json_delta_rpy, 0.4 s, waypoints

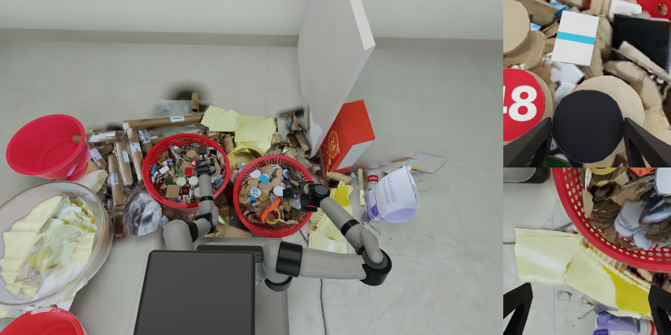R 295 -303 408, 1 0 -100, 100 1 1, 89. L 615 195 172, 61 10 -78, 16 -99 0, 53. Camera -131 -49 1504, 48 -1 -88, 0 -100 2

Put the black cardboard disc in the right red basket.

{"right": {"position": {"x": 0.0, "y": 0.0, "z": 0.1}}, "left": {"position": {"x": -15.8, "y": -26.2, "z": 55.4}, "rotation": {"roll": 0.2, "pitch": -0.4, "yaw": -3.7}, "grip": 0.42}}
